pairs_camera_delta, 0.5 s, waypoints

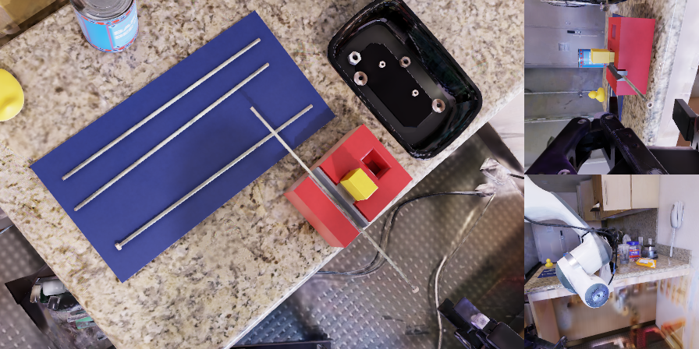R 249 172 681, -70 -69 16, -1 23 97, 56. Camera 708, 19 -11 -98

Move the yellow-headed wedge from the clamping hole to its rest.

position x=-6 y=-4 z=-55 rotation rx=+40.5 ry=+54.3 rz=-21.3 grip=-1
